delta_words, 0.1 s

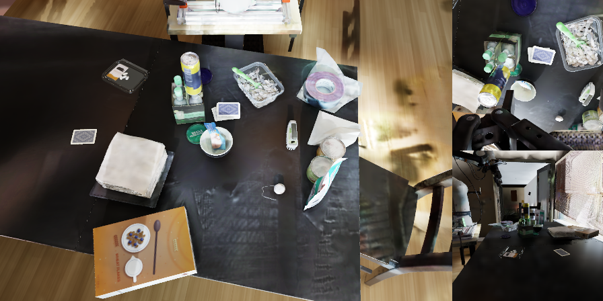R 22 482 850, -14 95 -28, 96 20 18, 88. Camera 950, 0 89 46, 100 0 0

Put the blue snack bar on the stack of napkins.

R left 5 down 31 near 42 tipaway 4 ccw 2 tipright 2
